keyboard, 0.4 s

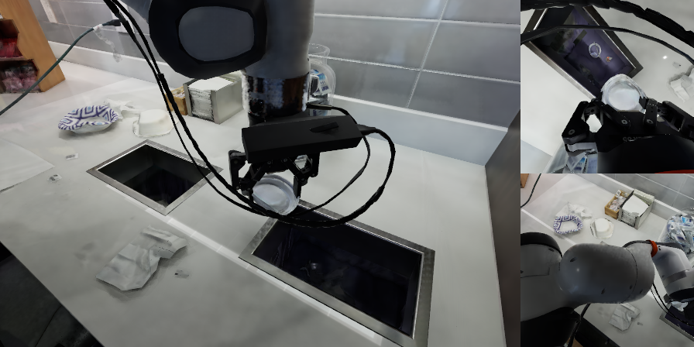R 22 308 329, 2 100 -2, -97 1 -23, 79. Camera 381, -1 61 79, 100 1 0

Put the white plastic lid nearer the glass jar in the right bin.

> d26 f4 s24 e4 x40
